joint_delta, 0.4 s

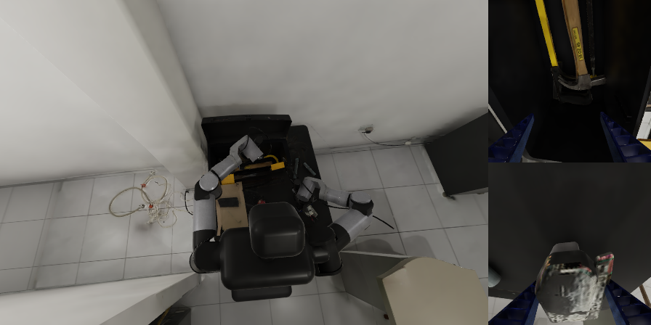R joints -46 -67 73 -107 -65 76 -61, 206 -328 46, -18 -15 -97, 46 -89 5, 70. L joints -91 22 -69 -53 68 87 131, 507 64 220, 18 14 -97, -98 8 -17, 81. Camera 49 56 1369, 35 -1 -94, -9 -100 -2

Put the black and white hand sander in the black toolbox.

R470474453428453534593459 L522577513287517557386505
